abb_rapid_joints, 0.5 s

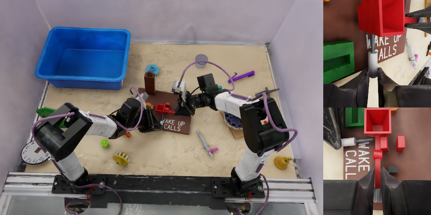R joints 21 101 54 -10 -48 -40, 307 -69 60, 7 82 -57, 97 -18 -14, 8. L joints -39 98 33 26 18 -54, 245 2 35, 38 -71 -60, -7 -66 75, 12. Camera -158 -1 963, 47 0 -88, 2 -100 2
T_ROB_R: MoveAbsJ [20.8,101.2,54.2,-9.8,-48.0,-39.7], vmax, fine, tool0;
T_ROB_R: g_MoveTo 7.8;
T_ROB_L: MoveAbsJ [-39.0,97.9,33.4,26.3,17.7,-53.9], vmax, fine, tool0;
T_ROB_L: g_MoveTo 12.4;

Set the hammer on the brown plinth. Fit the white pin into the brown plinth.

T_ROB_R: MoveAbsJ [21.0,100.7,55.0,-3.8,-48.7,-40.3], vmax, fine, tool0;
T_ROB_R: g_MoveTo 0.0;
T_ROB_L: MoveAbsJ [-38.9,98.0,33.7,28.0,18.8,-53.3], vmax, fine, tool0;
T_ROB_L: g_MoveTo 0.0;
